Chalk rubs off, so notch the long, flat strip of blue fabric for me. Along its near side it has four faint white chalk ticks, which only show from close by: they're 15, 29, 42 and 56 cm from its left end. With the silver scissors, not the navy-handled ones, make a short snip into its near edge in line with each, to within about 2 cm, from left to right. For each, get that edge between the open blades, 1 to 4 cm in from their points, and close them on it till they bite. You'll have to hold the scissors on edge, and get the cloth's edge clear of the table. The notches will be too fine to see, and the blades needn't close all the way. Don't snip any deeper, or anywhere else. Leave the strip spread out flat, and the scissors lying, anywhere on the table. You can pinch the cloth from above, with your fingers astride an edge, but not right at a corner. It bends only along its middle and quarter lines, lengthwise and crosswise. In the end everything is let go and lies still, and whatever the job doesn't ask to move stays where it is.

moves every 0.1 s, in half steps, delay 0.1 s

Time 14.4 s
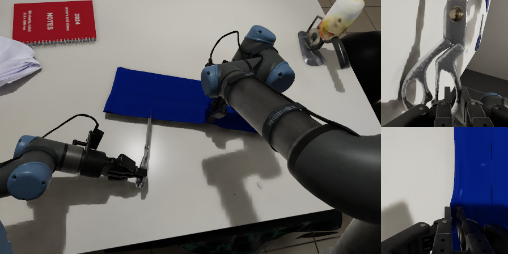C564 R541698352471588463509541591009 L491698303594535493535408517013

L496504497
L498504498
L498504498
L498504498
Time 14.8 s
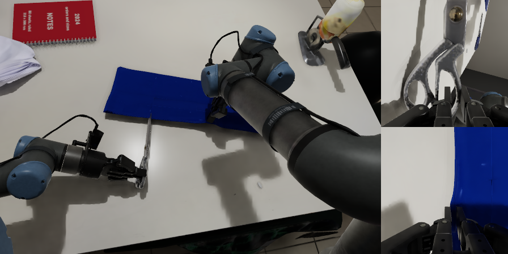C564 R541698352471588463509541591009 L491698303594534493535408516013

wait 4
L502496498496498501490
L506488499491496502490
L513472494479492502490
L518460489473490503490
L528458469469490502490
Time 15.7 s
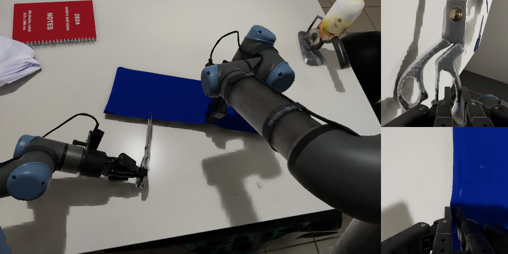C564 R541698352471588463509541591009 L493694303594535493535410527013

L536464450473490503490
L561478442484494501490
L583488448492496501490
L608496463
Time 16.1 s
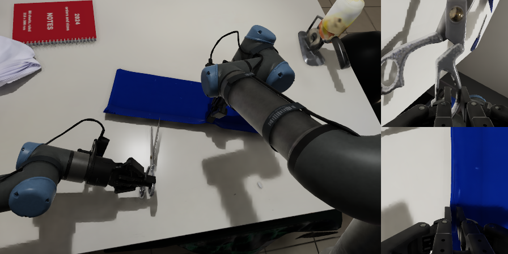C564 R541698352471588463509541591009 L503690294593535493535415539013

L618498475
L618500497
L610500510
L579500535
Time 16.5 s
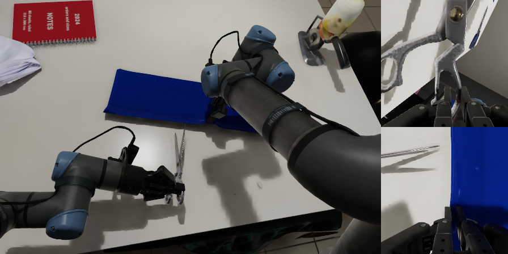C564 R541698352471588463509541591009 L523690292593535493535415540013

L556498549
L524500555
L513502549502502500490
L497510528508504499490
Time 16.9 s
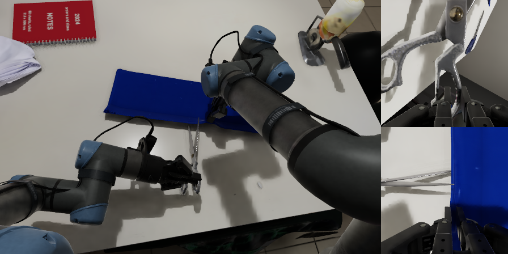C564 R541698352471588463509541591009 L531690301593535493535415540013

L492518511514506499490
L483528493521506498490
L482530489523508496490
L482528489523508498490
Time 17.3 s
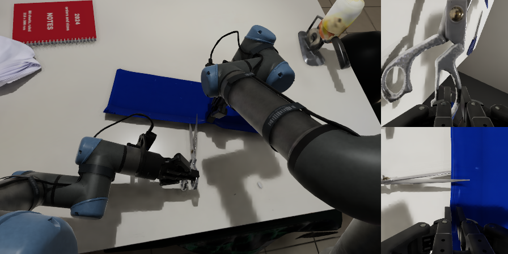C564 R541698352471588463509541591009 L528694301593535493535411528013

L486524489519508497490
L489518492513504498490
L493516495510504500490
L496508497506502501490
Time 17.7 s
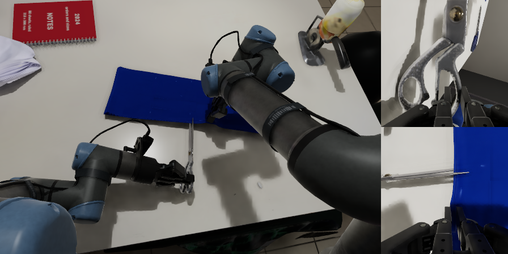C564 R541698352471588463509541591009 L526697300594534493535408518013

L496510497
L496508499
L496506499
L498506498
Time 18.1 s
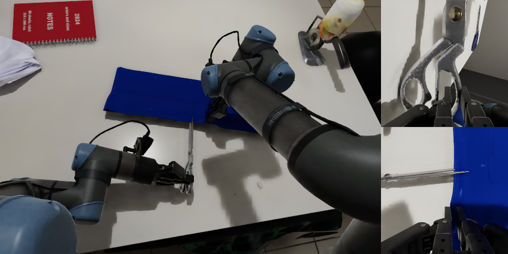C564 R541698352471588463509541591009 L526697300594534493535408516013

L498504498
L498504498
L498504498
L498504498
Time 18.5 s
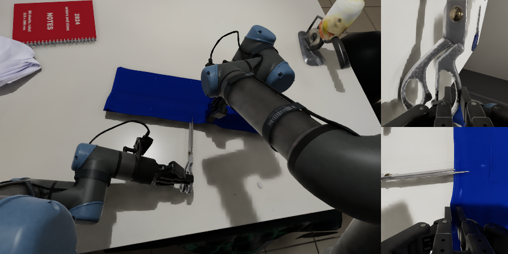C564 R541698352471588463509541591009 L526697300594535493535408516013

L498504498
L502498498496498501490
L506490501490496500490
L514474492477492502490
L519460485469490502490
L526458456469490502490
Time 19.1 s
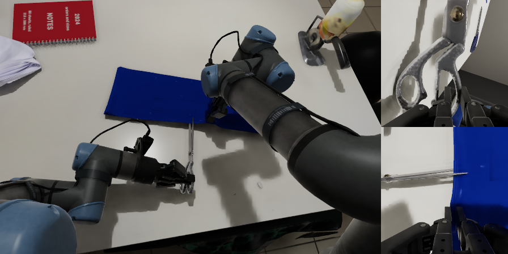C564 R541698352471588463509541591009 L528694299594535493535411528013

L528468436475490504490
L549482420486494501490
L569490425494498501490
L599498447
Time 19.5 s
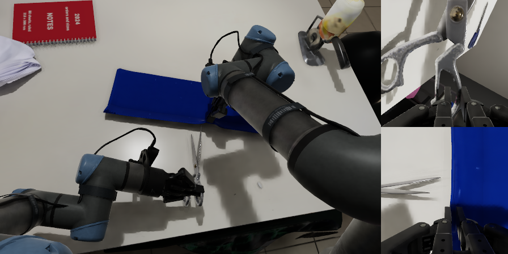C564 R541698352471588463509541591009 L536689287593535493535415539013

L614500468
L615500503
L604500523
L575500555
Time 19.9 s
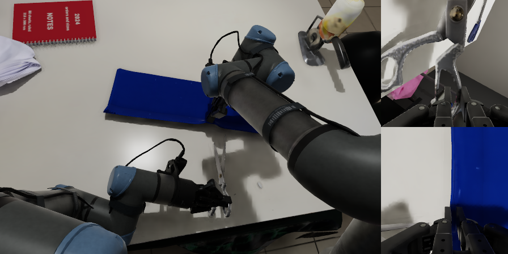C564 R541698352471588463509541591009 L556689285593535493535415540013

L554502569
L526502570
L515502562
L499508536506502499490
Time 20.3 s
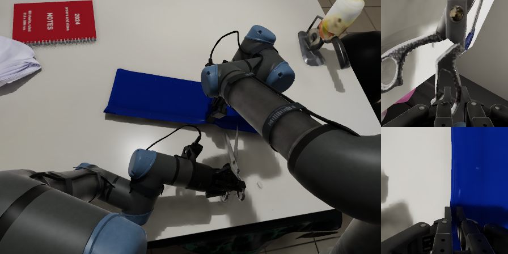C564 R541698352471588463509541591009 L563690297593535493535415540013

L494514521513504498490
L486526497519506497490
L481530490523508498490
L480532486523508498490
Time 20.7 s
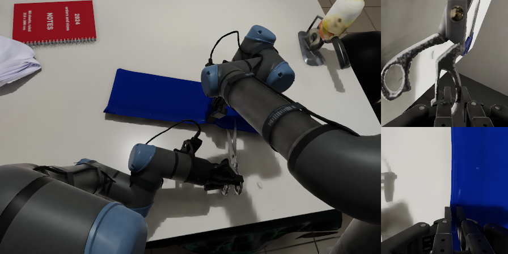C564 R541698352471588463509541591009 L561693298594535493535411530013

L484526489521508498490
L489520492514506499490
L491514494512504500490
L494510497506502499490
